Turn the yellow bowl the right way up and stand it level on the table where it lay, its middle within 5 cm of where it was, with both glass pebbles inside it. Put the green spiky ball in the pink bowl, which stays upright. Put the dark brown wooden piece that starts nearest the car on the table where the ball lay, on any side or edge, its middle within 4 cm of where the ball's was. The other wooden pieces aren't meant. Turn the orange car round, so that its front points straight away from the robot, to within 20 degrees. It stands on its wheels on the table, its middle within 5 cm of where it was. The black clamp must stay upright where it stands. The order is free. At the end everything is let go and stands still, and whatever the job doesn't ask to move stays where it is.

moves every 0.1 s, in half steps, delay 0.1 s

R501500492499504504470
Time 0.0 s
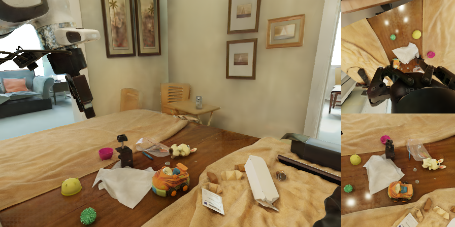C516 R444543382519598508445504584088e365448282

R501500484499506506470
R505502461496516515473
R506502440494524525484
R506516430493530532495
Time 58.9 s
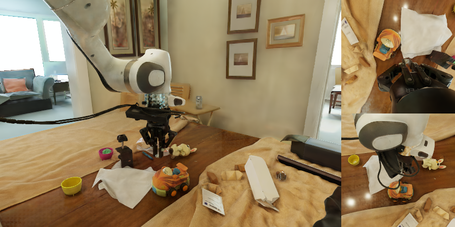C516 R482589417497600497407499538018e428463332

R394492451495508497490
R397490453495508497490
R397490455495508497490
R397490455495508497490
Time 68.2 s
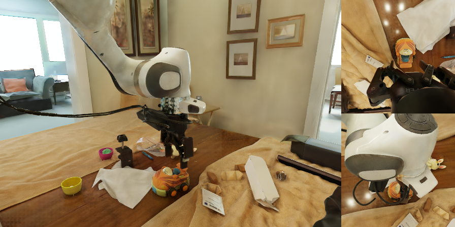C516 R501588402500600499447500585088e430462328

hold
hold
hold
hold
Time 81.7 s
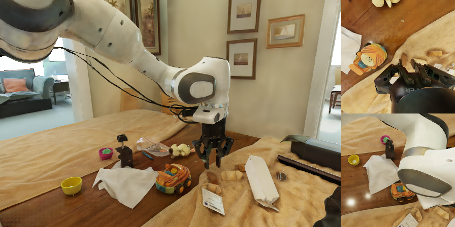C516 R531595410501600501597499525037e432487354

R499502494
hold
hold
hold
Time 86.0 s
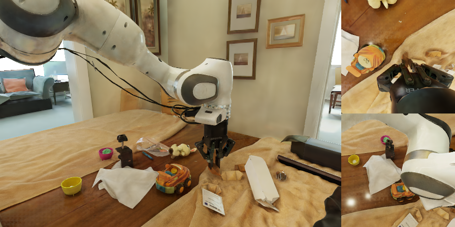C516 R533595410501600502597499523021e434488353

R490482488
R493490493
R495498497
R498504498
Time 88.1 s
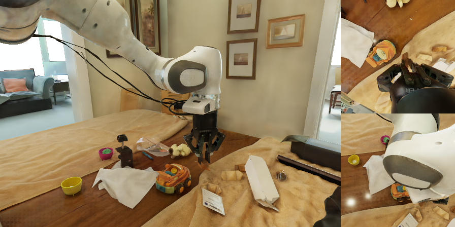C516 R521586404500600498597500523021e424475350

R400464446
R397470444
R398474446
R398482446
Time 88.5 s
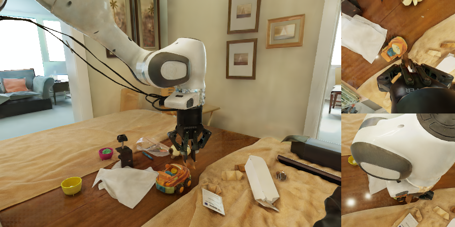C516 R508582397500600497597501523021e415464343

R398486446
R398488446
R427488462506500499490
R427488464506500499490
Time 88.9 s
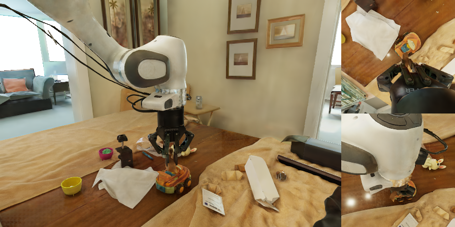C516 R494582390500600497597501523021e409456335

R427488462506500499490
R418488457506500499490
R436488468508500499490
R432490467508502499490
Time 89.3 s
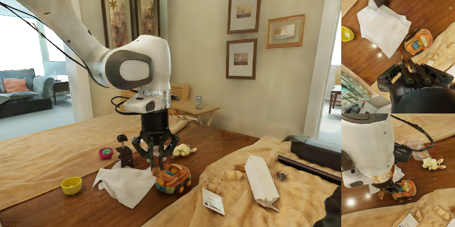C516 R484582384500600496597501524021e406451326

R427492466508502499490
R420494461508502499490
R414504460508502501490
R412512462508502501490
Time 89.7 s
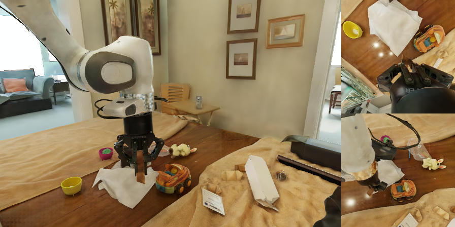C516 R474583378500600496597501524021e404447316

R419518463508502501490
R423528466508502501490
R428536470510502500490
R430544471508502499490
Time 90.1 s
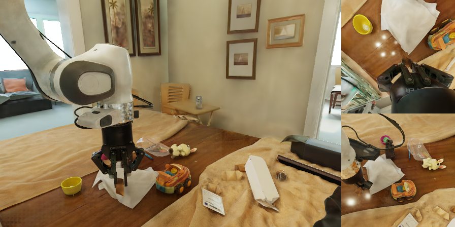C516 R461589372499600497597501524021e403446308

R434546473508502499490
R441544477506500499490
R450538482506500499490
R463530488506502497490
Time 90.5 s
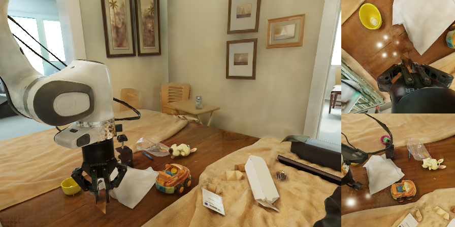C516 R451597366499600498597501524021e403445307

R475522494506502497490
R485518496
R492516499
R496514501
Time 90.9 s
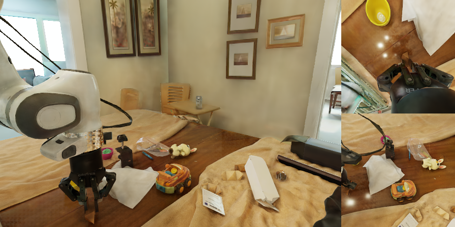C516 R446600364499600499597501525021e402445307

R498514502
R499514504
R501516504
R503512506
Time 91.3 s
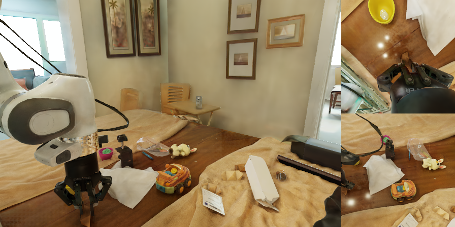C516 R443602363499600499597501524021e402445308

R509512507
R512510508
R514508510502502498524
R516504509502500498524
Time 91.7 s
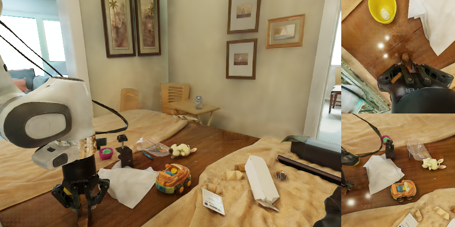C516 R442604363499600499597501523021e402446310

R516502509502500498524
R518500509502500498514
R518500511
R516500509
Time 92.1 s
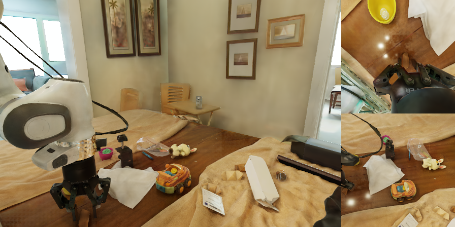C516 R443604363499600500597501523045e402446311

R514500508
R509500505
R504500501
hold
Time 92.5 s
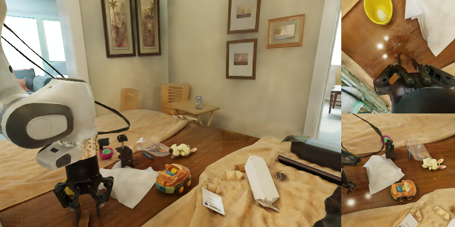C516 R445604364500600500597500523045e402446313

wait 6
R498492500
R498486500
R498466500
R498448500
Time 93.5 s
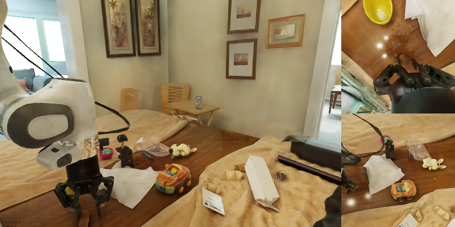C516 R445604364501600499597499525045e402446311

R499428496500504502540
R499414494503504504540
R497408492503504504540
R495406493503504504531
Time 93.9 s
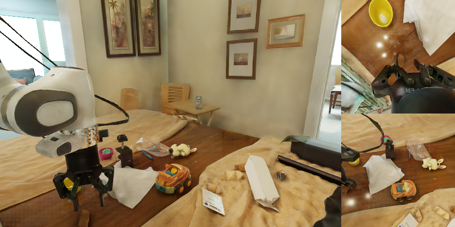C516 R445595365501600499597499525068e402445300

R495408493502504502520
R494412491500504502511
R496426489
R498440488
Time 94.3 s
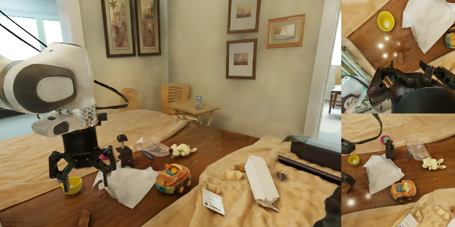C516 R444584365500600501597500525088e400445286

R500460486
R502476486
R504486485496504499500
R503490483495504497500
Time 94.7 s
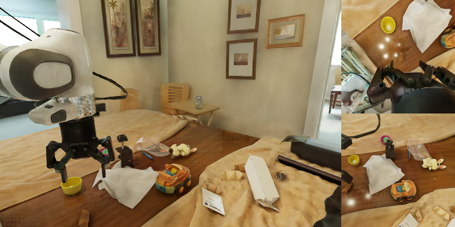C516 R444580366499600502597500525088e398446280

R503492483495504497500
R504492485495504497500
R502492487
R501494492
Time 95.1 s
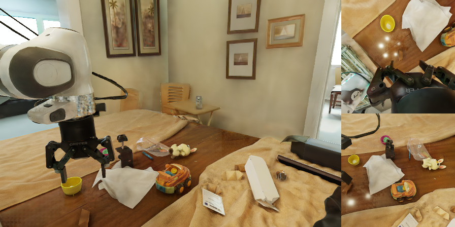C516 R445579364500600500597500524088e398446279

R499496496
hold
hold
R498504500
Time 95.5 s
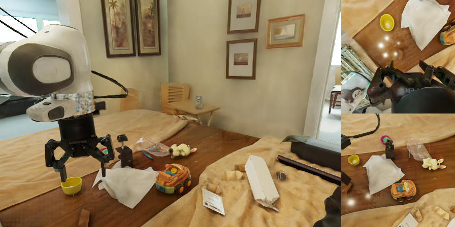C516 R445579364501600500597499523088e397446278

R498504498
R498504500
hold
hold
hold
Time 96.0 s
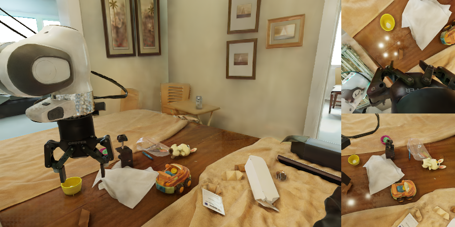C516 R444579364500600500597500523088e397446278

hold
hold
hold
hold
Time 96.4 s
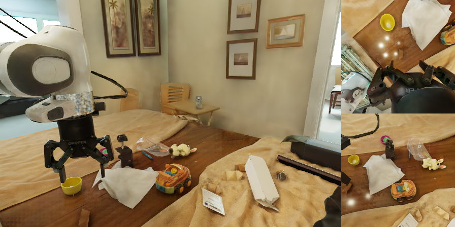C516 R444579364500600500597500523088e397446278

hold
hold
hold
hold
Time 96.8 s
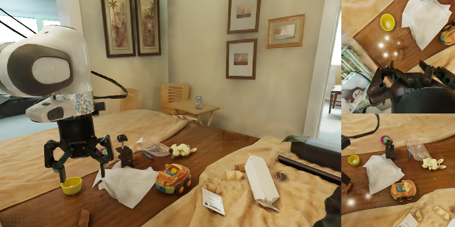C516 R444579364500600500597500523088e397446278

hold
hold
hold
hold
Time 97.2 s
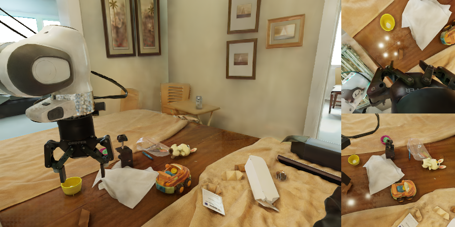C516 R444579364500600500597500523088e397446278

done
